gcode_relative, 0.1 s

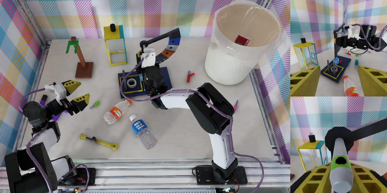R 476 1 220, 99 16 6, 16 -99 -1, 22. L 277 237 240, 61 -79 7, -80 -61 1, 63. Camera -166 -6 948, 50 1 -87, -1 -100 -1

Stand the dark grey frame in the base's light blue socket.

T1 G91 G1 X0.0 Y-0.2 Z-1.9 A0.0 B0.0 C0.0 S0.0
T2 G91 G1 X0.0 Y0.0 Z0.0 A0.0 B0.0 C0.0 S63.4
